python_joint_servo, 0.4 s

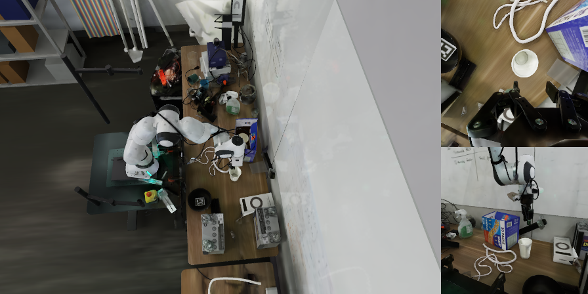R joints -11 28 7 -118 -9 149 52, 596 -42 251, 3 -2 -100, 77 64 1, 56. Camera 450 -806 2053, 2 45 -89, 100 -7 -1
arm.servo_j([-0.186, 0.497, 0.116, -2.064, -0.153, 2.599, 0.911])
arm.gripper.move(0.056)

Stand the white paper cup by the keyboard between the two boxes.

arm.servo_j([-0.225, 0.357, 0.151, -2.174, -0.097, 2.543, 0.852])
arm.gripper.move(0.088)
